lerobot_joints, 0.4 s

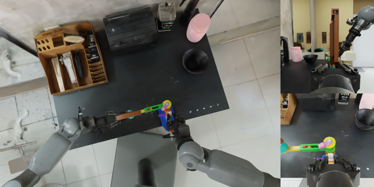R joints 54 46 -79 124 153 -22 60, 463 -40 120, 50 22 -84, 40 -92 0, 18. L joints 145 6 -87 -106 -78 -27 42, 428 162 149, 37 -93 0, -93 -37 0, 17. Camera 421 114 1150, 12 1 -99, 14 -99 1
{"right_j1.pos": 54.4, "right_j2.pos": 46.1, "right_j3.pos": -78.9, "right_j4.pos": 124.2, "right_j5.pos": 152.5, "right_j6.pos": -22.0, "right_j7.pos": 60.0, "right_grip.pos": 20, "left_j1.pos": 145.4, "left_j2.pos": 5.9, "left_j3.pos": -86.5, "left_j4.pos": -106.0, "left_j5.pos": -78.1, "left_j6.pos": -27.5, "left_j7.pos": 42.0, "left_grip.pos": 19}

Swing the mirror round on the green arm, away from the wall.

{"right_j1.pos": 54.4, "right_j2.pos": 46.0, "right_j3.pos": -79.0, "right_j4.pos": 124.5, "right_j5.pos": 152.3, "right_j6.pos": -21.5, "right_j7.pos": 60.0, "right_grip.pos": 40, "left_j1.pos": 145.3, "left_j2.pos": 5.5, "left_j3.pos": -86.5, "left_j4.pos": -106.5, "left_j5.pos": -75.0, "left_j6.pos": -29.1, "left_j7.pos": 40.2, "left_grip.pos": 2}
